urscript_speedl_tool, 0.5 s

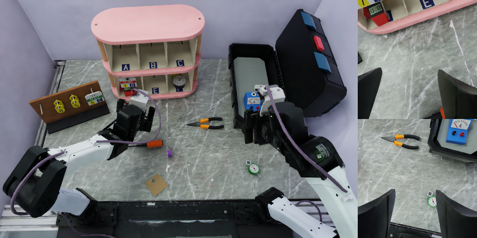R 238 677 390, -18 58 79, 98 0 22, 54. L -139 839 533, 11 43 90, 97 16 -19, 75. Camera 961, 2 85 52, 100 -2 0

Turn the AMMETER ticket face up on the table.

speedl(in_tool([0.000, 0.000, 0.000, 0.00, 0.00, 0.00]), a=5) # right
rq_move(96) # right
speedl(in_tool([-0.105, 0.117, -0.127, -0.51, -0.91, 0.48]), a=5) # left
rq_move(32) # left
